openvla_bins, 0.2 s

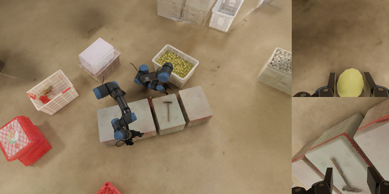R -49 349 1696, 59 10 80, -78 -16 60, 43. L 272 -66 2422, 36 15 92, 69 63 -37, 36. Camera 2165, -7 -45 -89

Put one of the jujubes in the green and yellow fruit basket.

128 128 128 128 128 128 124 128 128 128 128 128 128 73
